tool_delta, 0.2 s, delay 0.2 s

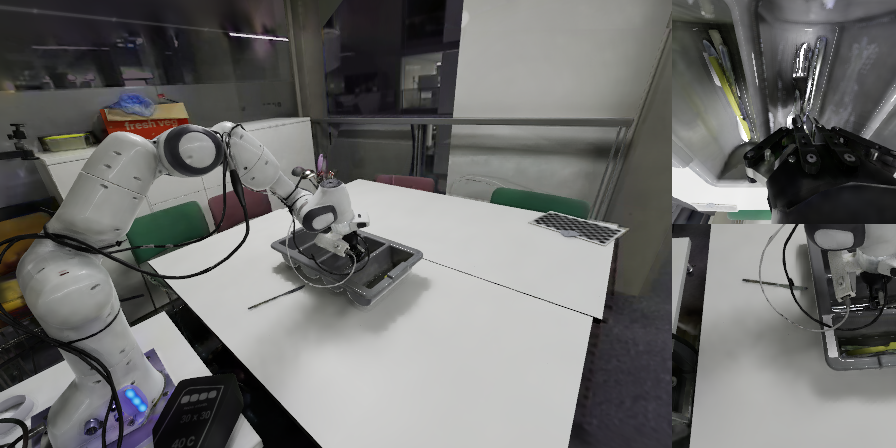R 30 584 909, 19 96 19, -71 0 70, 14. Camera 650, -3 42 91, 100 7 0

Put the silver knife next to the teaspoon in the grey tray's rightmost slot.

R558532388501511508501
